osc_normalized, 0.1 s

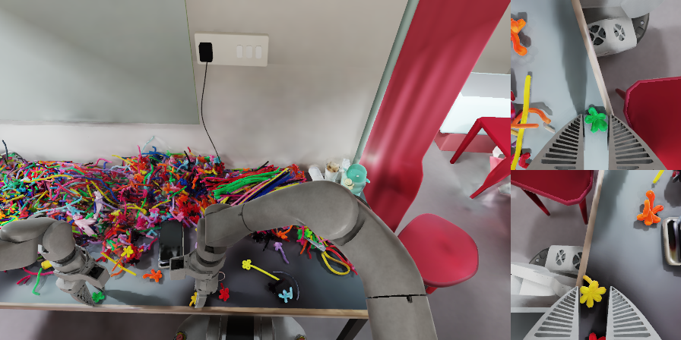R 398 132 24, -3 20 -98, 98 19 0, 43. L 392 444 19, 0 1 -100, -96 29 0, 37. Camera -4 -22 962, 72 -1 -70, 2 -100 3

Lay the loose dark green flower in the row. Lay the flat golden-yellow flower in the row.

[-0.002, 0.000, 0.002, 0.001, -0.005, -0.001, 0.37, 0.002, 0.000, -0.003, 0.000, 0.000, 0.000, 0.48]
